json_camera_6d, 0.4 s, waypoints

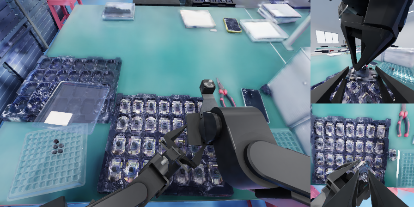R 113 72 392, -5 23 97, 100 -1 5, 22. L 114 86 410, 72 -68 15, 68 62 -39, 64. Camera 518, 3 -55 -83
{"right": {"position": [0.113, 0.072, 0.392], "rotation": [-0.023, -0.974, 0.225, 0.999, -0.011, 0.054], "gripper": 0.022}, "left": {"position": [0.114, 0.086, 0.410], "rotation": [-0.170, -0.383, -0.908, 0.677, 0.624, -0.390], "gripper": 0.064}}

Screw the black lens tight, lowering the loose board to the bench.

{"right": {"position": [0.120, 0.062, 0.384], "rotation": [-0.154, -0.962, 0.224, 0.984, -0.128, 0.127], "gripper": 0.047}, "left": {"position": [0.113, 0.087, 0.413], "rotation": [-0.164, -0.386, -0.908, 0.676, 0.626, -0.388], "gripper": 0.023}}
